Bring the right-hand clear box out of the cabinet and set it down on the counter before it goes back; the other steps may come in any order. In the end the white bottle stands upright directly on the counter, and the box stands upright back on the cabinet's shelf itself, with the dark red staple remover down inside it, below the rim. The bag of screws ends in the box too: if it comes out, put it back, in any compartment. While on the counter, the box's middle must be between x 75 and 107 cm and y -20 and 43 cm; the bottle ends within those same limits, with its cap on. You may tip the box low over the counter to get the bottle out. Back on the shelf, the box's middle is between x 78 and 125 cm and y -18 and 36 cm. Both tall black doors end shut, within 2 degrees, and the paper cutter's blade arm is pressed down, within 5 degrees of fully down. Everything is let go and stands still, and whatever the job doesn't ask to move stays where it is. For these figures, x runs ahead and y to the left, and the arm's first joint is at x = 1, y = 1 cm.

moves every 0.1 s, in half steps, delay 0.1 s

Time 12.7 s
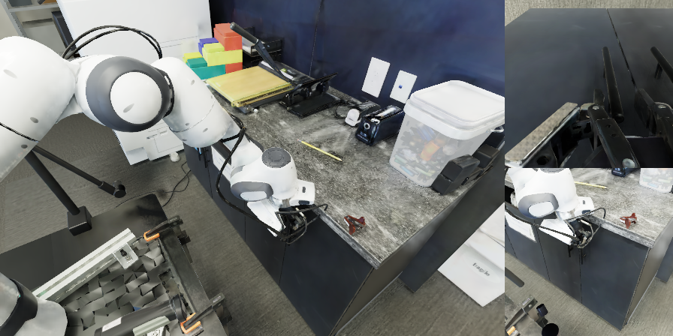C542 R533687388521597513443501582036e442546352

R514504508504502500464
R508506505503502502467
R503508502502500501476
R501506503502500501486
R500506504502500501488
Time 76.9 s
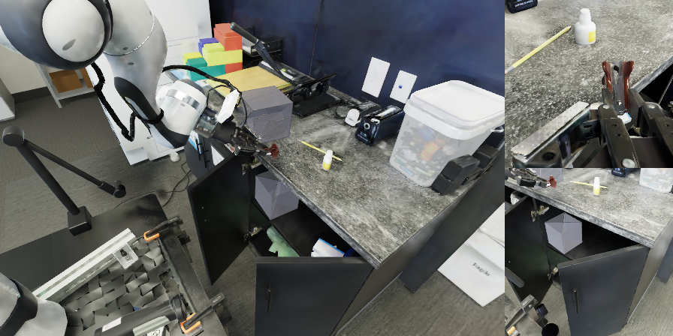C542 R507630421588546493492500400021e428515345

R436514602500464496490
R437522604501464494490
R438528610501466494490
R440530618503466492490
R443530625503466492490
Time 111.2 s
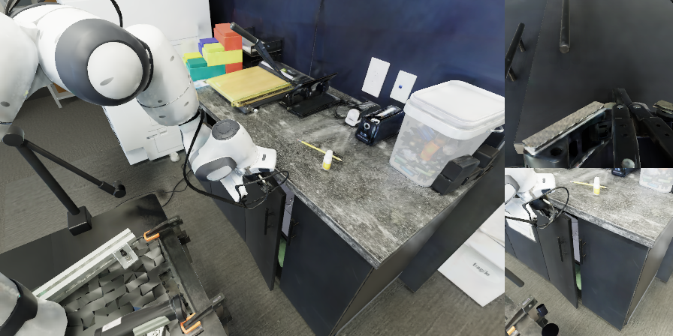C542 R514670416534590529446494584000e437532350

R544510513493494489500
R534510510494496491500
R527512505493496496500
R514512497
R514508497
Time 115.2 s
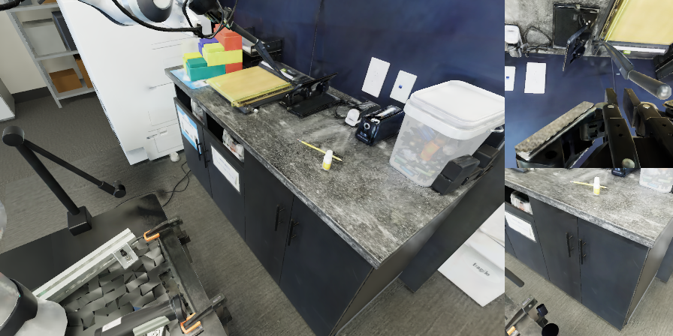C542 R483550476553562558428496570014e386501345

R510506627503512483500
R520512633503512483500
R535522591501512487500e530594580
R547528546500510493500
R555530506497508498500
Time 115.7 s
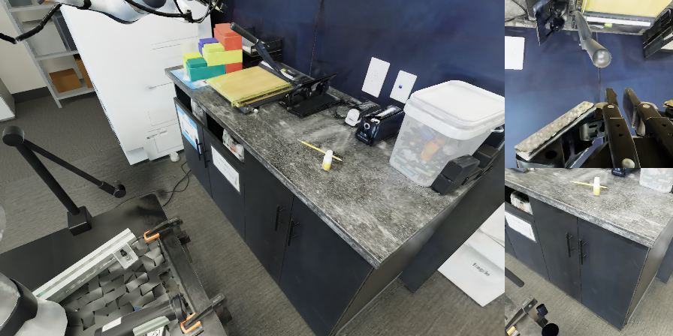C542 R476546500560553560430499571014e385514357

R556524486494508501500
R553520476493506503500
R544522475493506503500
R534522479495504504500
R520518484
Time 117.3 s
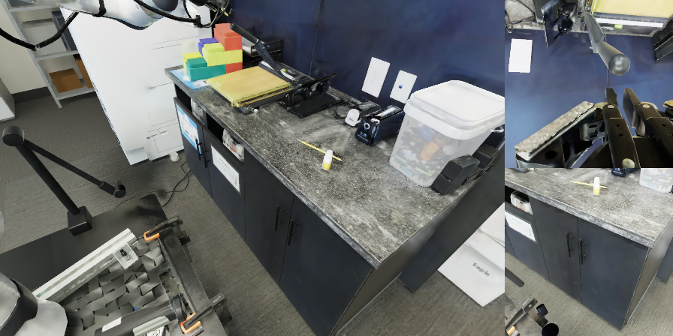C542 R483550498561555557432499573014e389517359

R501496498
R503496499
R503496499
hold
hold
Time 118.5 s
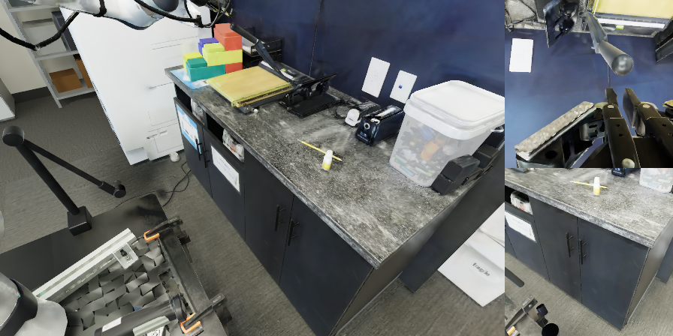C542 R485551499561556557432500573014e392519361

R574546570497502505500
R573548576497500505500
R547552565499500506500
R525554551499498506500
R497556531500498507500
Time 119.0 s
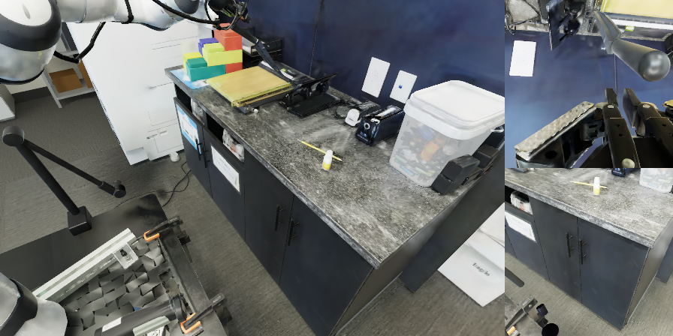C542 R497556506561558554433502574014e403530366

R478554517499498509500
R467552503498500511500
R462554493498500511500
R458568481496502514500
R453582466494504517500
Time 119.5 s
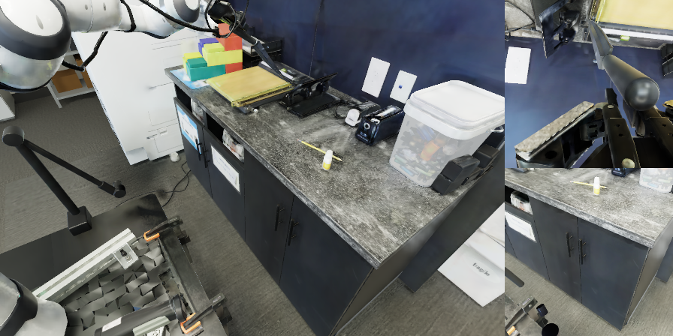C542 R492564507560560554431503573014e402533367

R448594458492506521500
R447602453491508522500
R444612451490508524500
R442618450490510524500
R444624451490510524500
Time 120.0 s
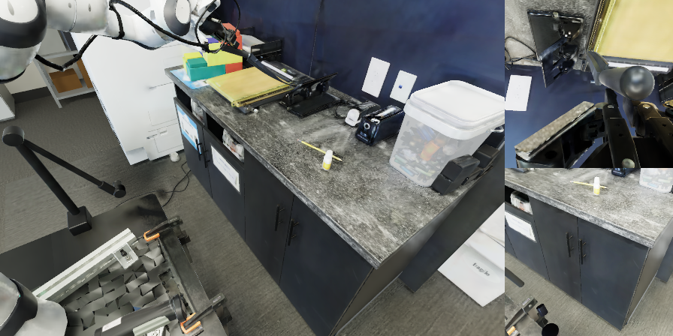C542 R483579501555568548432504574014e395529366

R447626453490510524500e481484493
R452626456490510524500e490490496
R457624459490508524500
R466614464491508522500
R472608469492508521500
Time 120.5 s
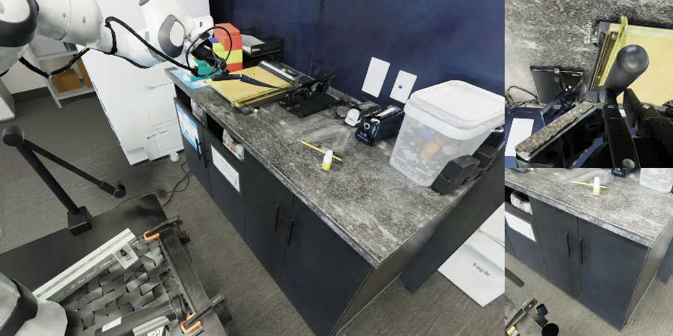C542 R474602495549578540434503575014e391528366

R480600476493510519500
R487598480493510519500
R495594485492510516500
R500594488492510516500
R503590492492510516500
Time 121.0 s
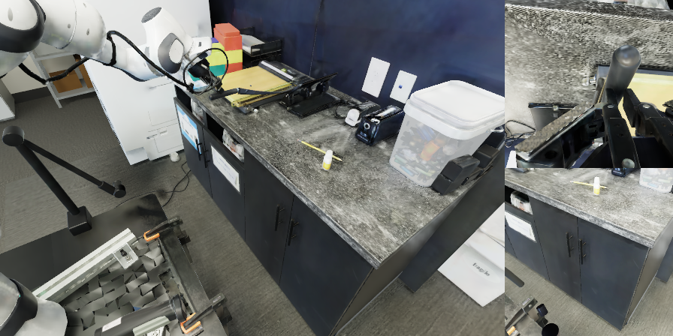C542 R469617491544583535435502576014e391530367

R506586494492510516500
R508576498495512516500
R513568501495512516500
R514560504496510514500
R514556504496510514500
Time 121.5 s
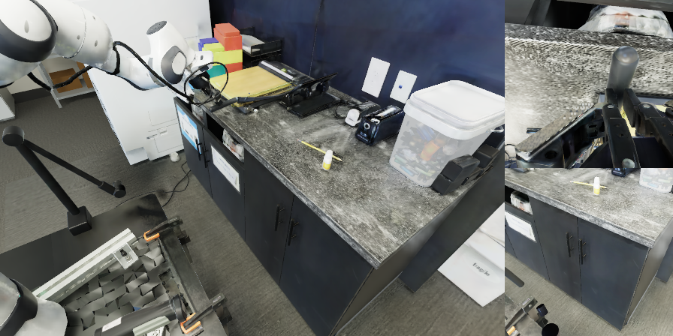C542 R467627489540586531436502577014e392534369

R516546505498510511500
R516536505498510511500
R516528505499508509500
R517524506499508509500
R512500503499508509510
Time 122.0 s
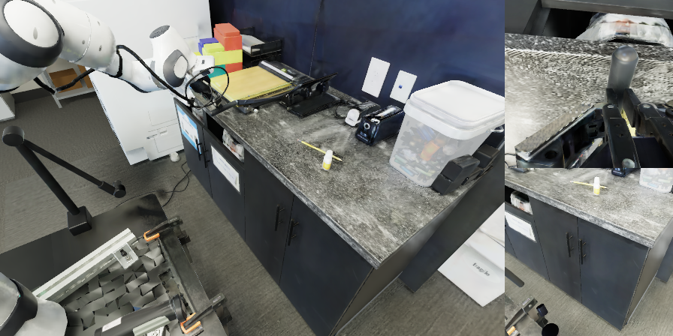C542 R467630489539587530436502577014e393536369

R507478500499508509510
R504450490501508506520
R494426482501506506512
R491404461501506506527
R487394438500504507517
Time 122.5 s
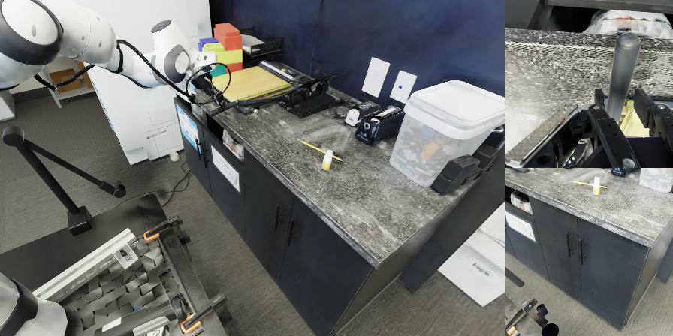C542 R469623488539587530438501578036e394531367

R486388413499504506534e481372432
R485388399497502505526
R486388390497500505534
R485390389497500505525
R481422413497500505516
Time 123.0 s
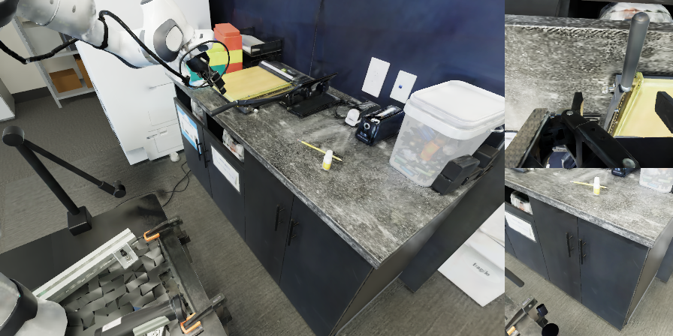C542 R470603476539587529439500579082e391515358

R482454439497500505507
R484482462
R490494478
R497496486
R498492492
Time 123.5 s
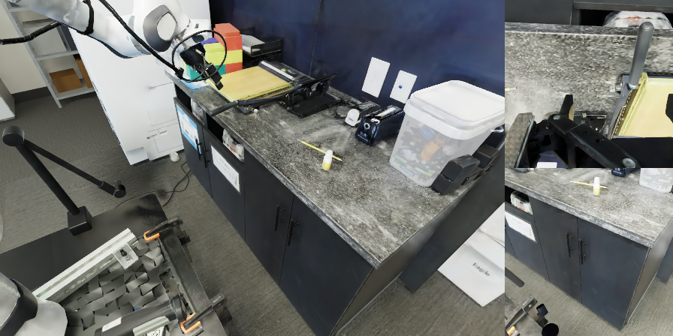C542 R467599469537589528439500579089e390507351

R499488494
R500488496
R500490496
R499496497
hold
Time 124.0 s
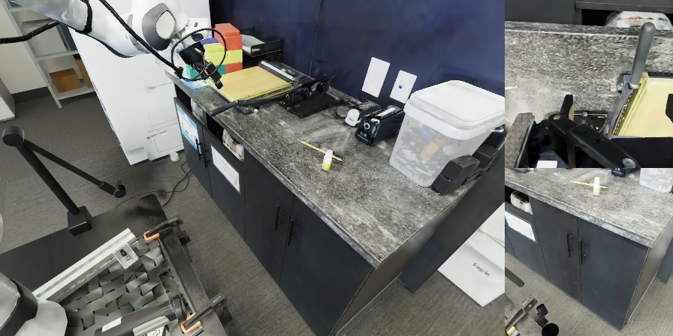C542 R467597468537588528438500579089e390506351

hold
hold
hold
hold
hold
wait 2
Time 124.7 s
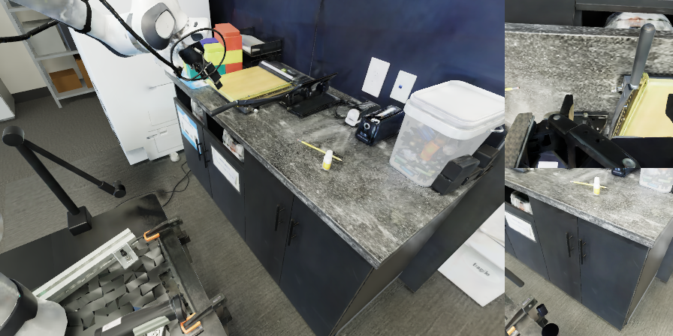C542 R467597468537589528439500579089e390506350

hold
hold
hold
hold
hold
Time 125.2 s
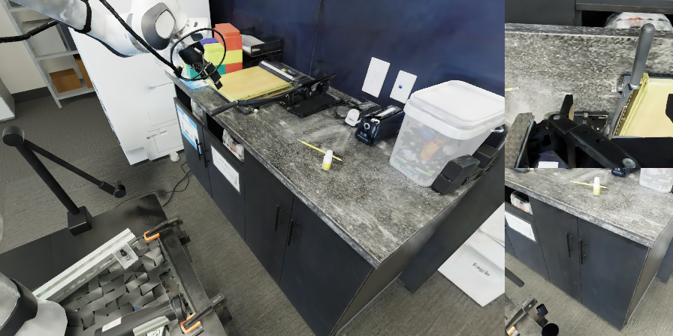C542 R467597468537589528439500579089e390506350

hold
hold
hold
hold
hold
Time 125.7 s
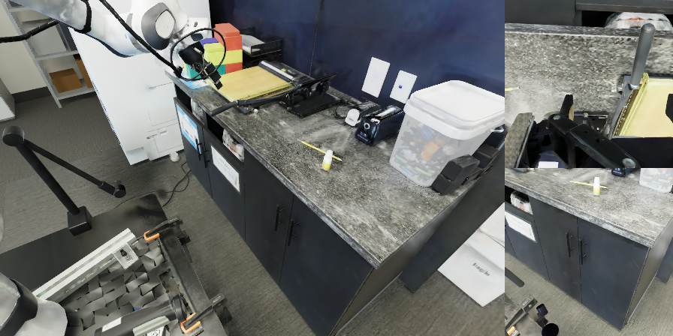C542 R467597468537589528439500579089e390506350

done
